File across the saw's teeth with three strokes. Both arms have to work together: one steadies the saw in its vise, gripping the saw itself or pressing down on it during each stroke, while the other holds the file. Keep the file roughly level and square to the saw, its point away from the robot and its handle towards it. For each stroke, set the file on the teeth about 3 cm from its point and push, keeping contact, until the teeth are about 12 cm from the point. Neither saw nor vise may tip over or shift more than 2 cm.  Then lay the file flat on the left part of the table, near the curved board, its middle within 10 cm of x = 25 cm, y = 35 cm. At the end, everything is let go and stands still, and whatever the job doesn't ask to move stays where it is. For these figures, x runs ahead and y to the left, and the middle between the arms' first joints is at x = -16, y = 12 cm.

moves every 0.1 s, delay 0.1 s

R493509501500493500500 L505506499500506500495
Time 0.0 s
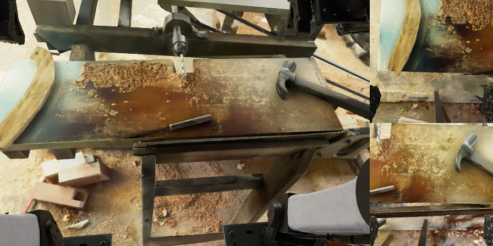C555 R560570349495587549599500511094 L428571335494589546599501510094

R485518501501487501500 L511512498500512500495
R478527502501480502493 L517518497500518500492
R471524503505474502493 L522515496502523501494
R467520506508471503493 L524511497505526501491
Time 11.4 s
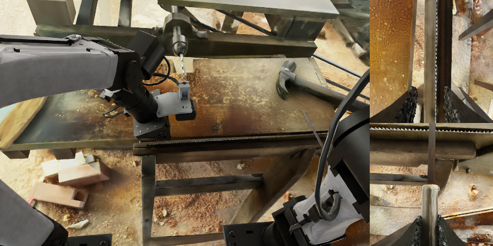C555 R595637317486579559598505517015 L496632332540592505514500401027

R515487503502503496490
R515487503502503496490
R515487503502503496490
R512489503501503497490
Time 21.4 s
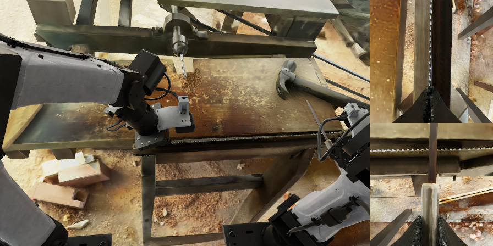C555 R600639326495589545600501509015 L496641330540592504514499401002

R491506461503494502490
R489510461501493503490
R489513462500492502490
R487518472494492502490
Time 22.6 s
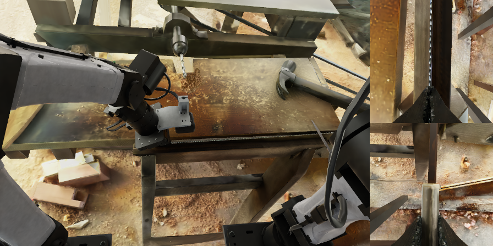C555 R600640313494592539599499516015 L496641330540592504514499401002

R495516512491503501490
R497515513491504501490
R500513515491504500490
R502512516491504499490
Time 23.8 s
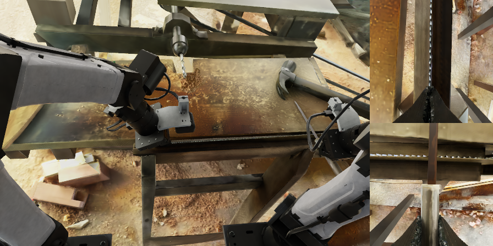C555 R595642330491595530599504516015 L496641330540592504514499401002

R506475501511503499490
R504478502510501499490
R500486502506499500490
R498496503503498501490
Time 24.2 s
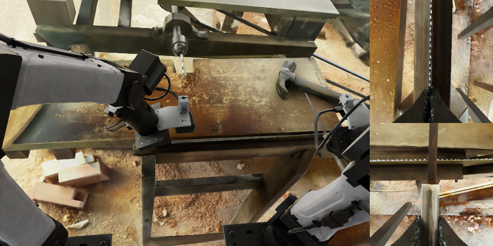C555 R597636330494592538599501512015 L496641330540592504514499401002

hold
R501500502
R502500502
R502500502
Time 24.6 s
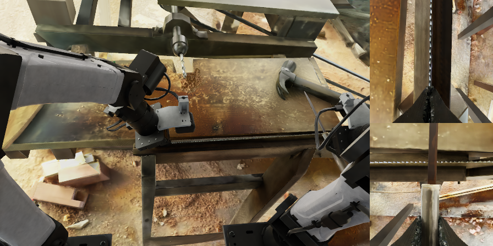C555 R596636331493592539599502513015 L496641330540592504514499401002

R503500502
R502500501
R503500501
R502501501
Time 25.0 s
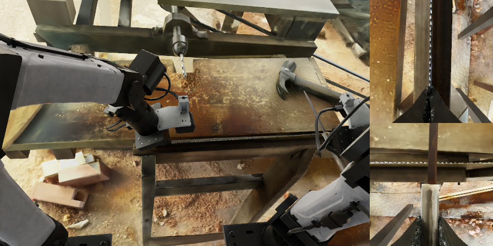C555 R596636331492592539599502514015 L496641330540592504514499401002

R502501501
hold
R489497503501498500490 L500499501500500500520
R478493506501496501490 L500498501500500500520
R466489508502494501490 L500486499500500500515
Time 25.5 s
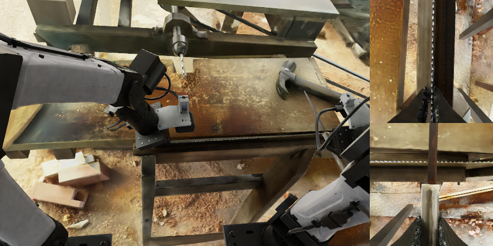C555 R596635331492592540599501516015 L497641333540591508514502401020

R456487508502492502490 L497473492497500501500
R450491504501493504490 L493460491497498501500
R446497499499494507490 L489448490497497500500
R445501497497495508490 L480444487498492500500
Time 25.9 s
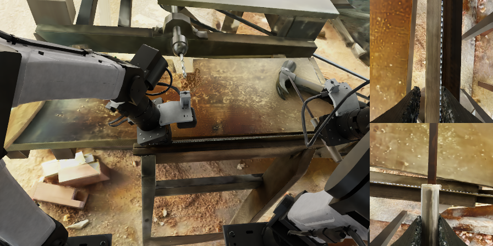C555 R584629337490589545596496528015 L497636334540591508514503401022

R447502497497496508490 L471446483497489500500
R448503498497496507490 L459459472492484502508
R450504498497497507490 L454469467489482502508
R451506498497497506490 L454471466488481502508
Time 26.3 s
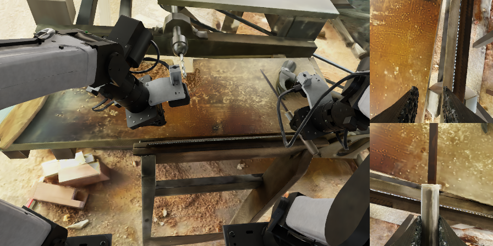C555 R568627340481588544592500539015 L490621337541589521527510404029

R453507498498497505490 L454473465488481501500
R456508499498497504490 L455475463488481501506
R460507503500498502490 L456474463488481500500
R462505508502499501490 L458473463489481500506
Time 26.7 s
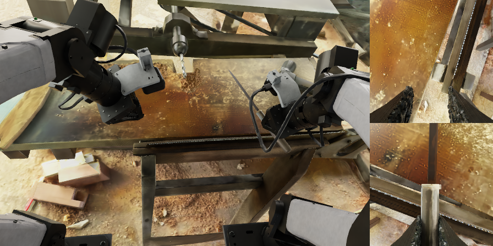C555 R552627340471587539587506550015 L477613335537589528545509411036

R463504510503499500490 L459472464489482499500
R464504512504499500490 L461471463490482499506
R465504513504499500490 L462471463490482498505
R465506514503499501490 L465472461490482498506
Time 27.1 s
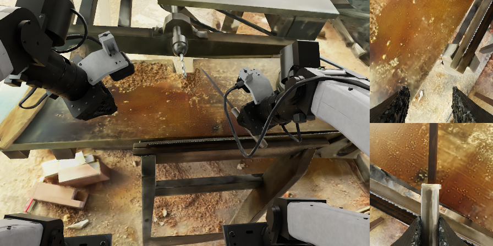C555 R537627342466586538581506558015 L464604333531589534561509421043

R464506514503499501490 L466473461490482497500
R463503517504499501490 L468473460490483497506
R462499519506498501490 L469474460490483496505
R461496523508498501490 L473474459490484495506
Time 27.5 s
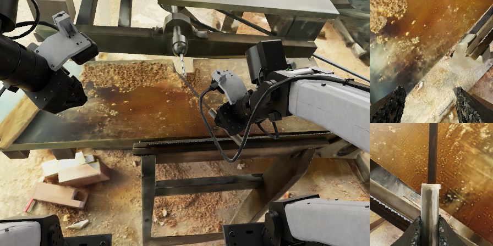C555 R524630342461586532575509565015 L450596331523589540576509436050

R459492526509498502490 L477476459491486494500
R458491528510498502490 L485478460492489494505
R457491527510498503490 L492481462492492493500
R456491526509497503490 L499485464492494493500
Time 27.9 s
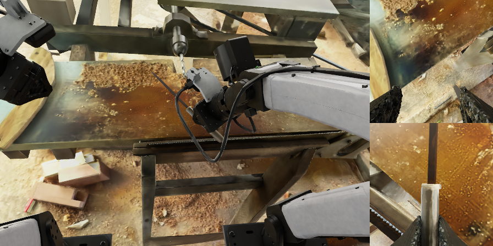C555 R511631345457585531569508572015 L438588328515589544587510451056

R456491525509497503490 L503487467492496492500
R455491526509497503490 L507491469492497491500
R454491525509497503490 L508493471492497491500
R454492524509497504490 L511494473493498491500
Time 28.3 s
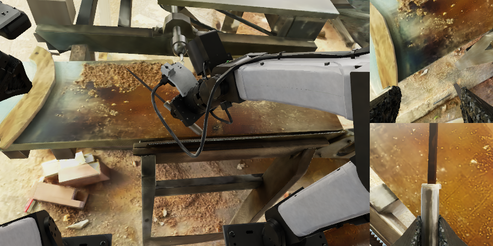C555 R497630348453583529561507579015 L433584326511589545590510458056

R453492523509496504490 L512494474493499491500
R453492523509496504490 L515496475493500491500
R452492522508496504490 L518498476493501491500
R451492522508495504490 L520500476494502490500
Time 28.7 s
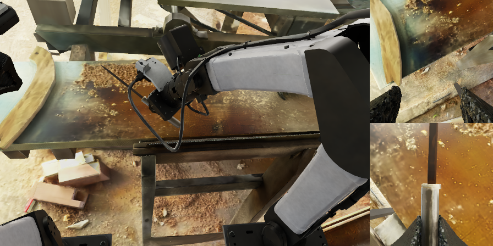C555 R485630352449582527555506583015 L431583325509589545591510460056

R451492520508495504490 L520500477494502491500
R451495519508494504490 L520500477494502491500
R451497518508494505490 L520500477494502491500
R455507516507494504490 L519500478494502492500
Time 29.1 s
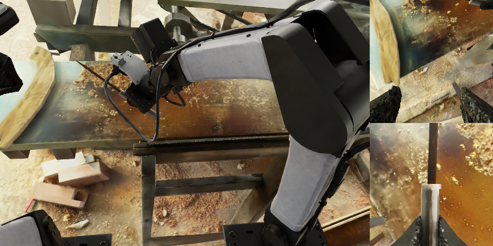C555 R472630356446580525548505587015 L431583325511589544591508460056

R458516514507494504490 L515499480495502494500
R470513510506495504490 L512499483496501496500
R478515508506497504490 L508500486496500497500
R482514509507498504490 L504501491497500498500
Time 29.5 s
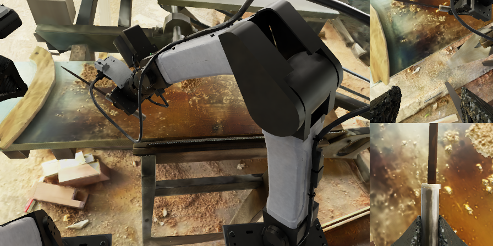C555 R463637358444580523543505590015 L435582321517589542591502458056

R484512509507499505490 L502502495
R487516506506499504508 L500502498
R489516503505499503500
R492515501504499502500
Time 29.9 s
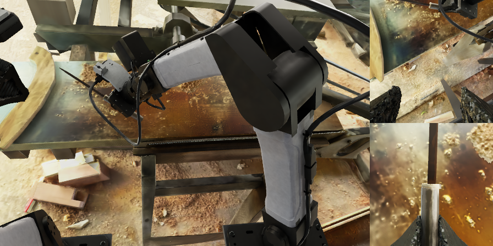C555 R460640360442577525543503590015 L436583319518590540591500458056

R494517499503499501500
R496518497503499501500
R496517497503499501500
R496518497
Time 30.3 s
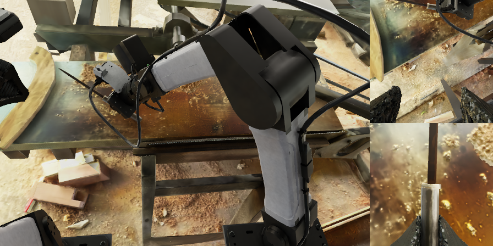C555 R460643361441577525543503590015 L436583319518590540591500458056

R496518497
R497518496
R499519495
R500521494
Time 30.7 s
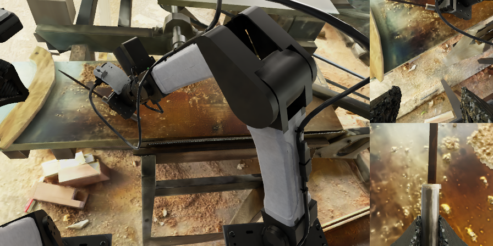C555 R459643362440575526542502591016 L436583319518590540591500458056

R500520494
R500519494
R501518494
R501517493
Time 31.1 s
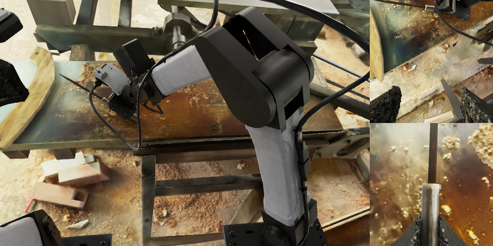C555 R458644362439575527542502591016 L436583319518590540591500458056

R501516493
R501516493
R501515494
R503513495
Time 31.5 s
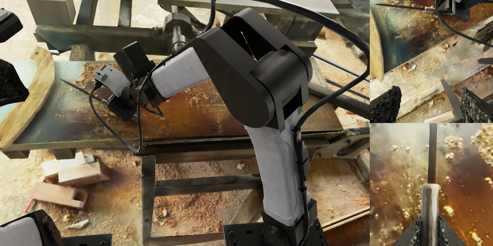C555 R458646361438574527541501591016 L436583319518590540591500458056

R504510497499501497500
R504505499
R504506499499501498500
R504506499499501498500
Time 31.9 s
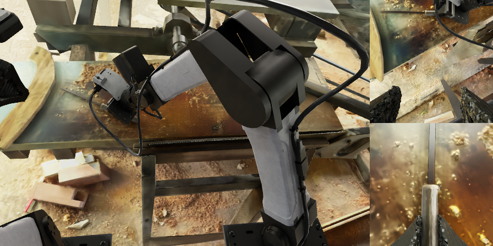C555 R457647360438574527541501591015 L436583319518590540591500458056

R504505498
R504505498498501498500
R504505498
R504505498
R504505498
R504505498
R504505498
R504504498499501498514
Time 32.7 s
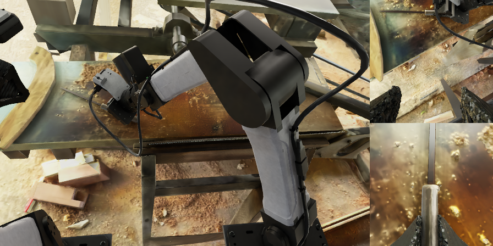C555 R457647360438574527541501591015 L436583319518590539591500458056

R503504498
R503502497498500498508
R502500495497499499500
R501488495497499499514
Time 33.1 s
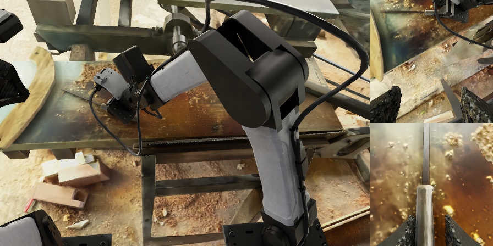C555 R458647361439574529542499591028 L436583319518590539591500458056

R501478496498499499514
R502465494497499499508
R502453494
R504441494
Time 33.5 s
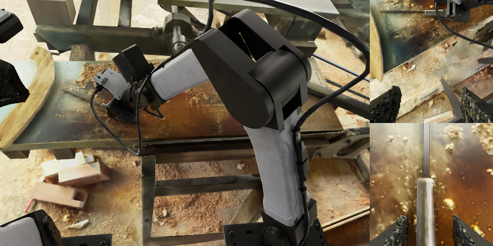C555 R461647359444579526543501590042 L436583319518590539591500458056

R502430497503499505500
R500422501506499508500
R494428507508499510500
R496432507508499510500
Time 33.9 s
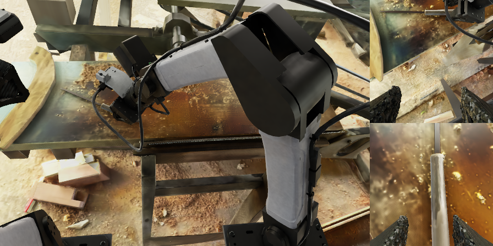C555 R465639354448582522543504590042 L436583319518590539591500458056

R494444510508499510500
R491447511508498510500
R488449513509498511500
R487451514510498511500
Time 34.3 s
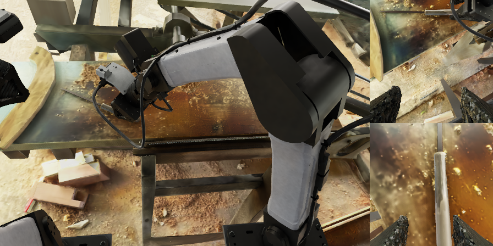C555 R467637353449584520543505590042 L436583319518590539591500458056

R486450515510498512500
R485449515511498512500
R486452515510498512500
R488462513508499510500
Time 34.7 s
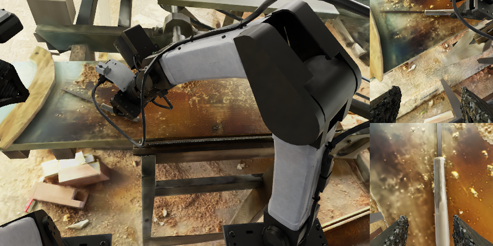C555 R465630354445580523542503591042 L436583319518590539591500458056

R491478509505499507500
R494492504502499503500
R496499502
R497500502
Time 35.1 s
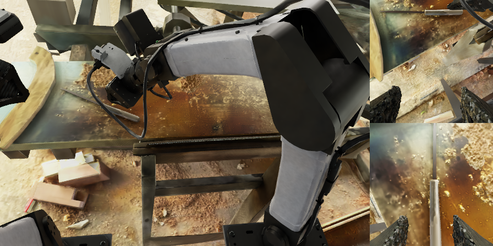C555 R464624356441576526541502591042 L436583319518590539591500458056

R498502501
R499503501
R500503500
R500504500
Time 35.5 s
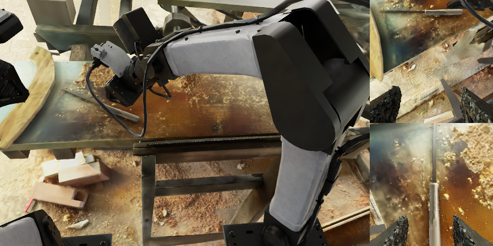C555 R463624356440576526541501591042 L436583319518590539591500458056

R500504500
R500504500
R500504500
R500503500
R500503500
R500503500
R501503500
R501503499
R501502499
hold
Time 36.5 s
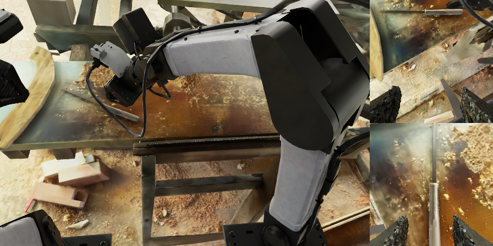C555 R463624356440576526541501591042 L436583319518590539591500458056

hold
hold
hold
hold
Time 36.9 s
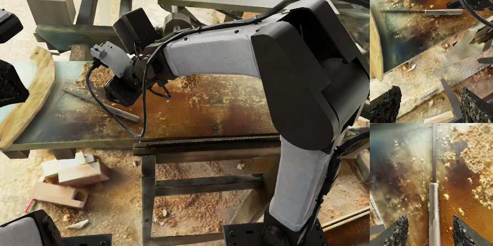C555 R463624356440576526541501591042 L436583319518590539591500458056

done
